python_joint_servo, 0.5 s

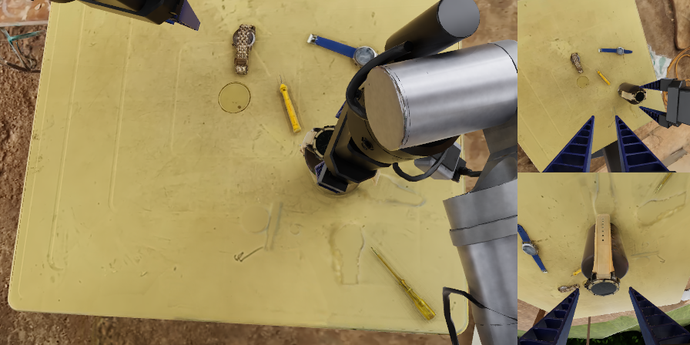R joints -45 -22 28 -81 -55 85 38, 390 -19 137, 0 36 -93, -100 -1 0, 70. L joints -58 57 -33 -108 74 91 35, 420 149 305, 25 -22 -94, -3 -98 22, 31. Camera 208 -144 855, 15 26 -95, 38 -90 -19
right.servo_j([-0.783, -0.379, 0.491, -1.415, -0.954, 1.480, 0.655])
right.gripper.move(0.070)
left.servo_j([-1.015, 0.996, -0.576, -1.878, 1.285, 1.587, 0.617])
left.gripper.move(0.031)

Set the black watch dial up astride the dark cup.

right.servo_j([-0.842, -0.449, 0.414, -1.589, -1.034, 1.654, 0.770])
left.gripper.move(0.032)
